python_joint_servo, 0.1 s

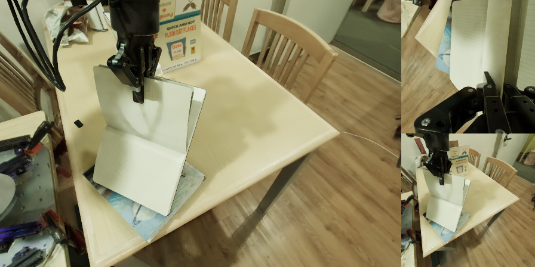R joints -4 -9 -2 -135 -14 113 52, 412 -95 236, -24 -19 -95, 73 61 -30, 6. Camera 358 -422 508, 31 54 -78, 87 -50 0
arm.servo_j([-0.067, -0.162, -0.042, -2.357, -0.238, 1.972, 0.903])
arm.gripper.move(0.006)

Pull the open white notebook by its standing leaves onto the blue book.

arm.servo_j([-0.052, -0.058, -0.029, -2.320, -0.203, 2.037, 0.934])
arm.gripper.move(0.000)
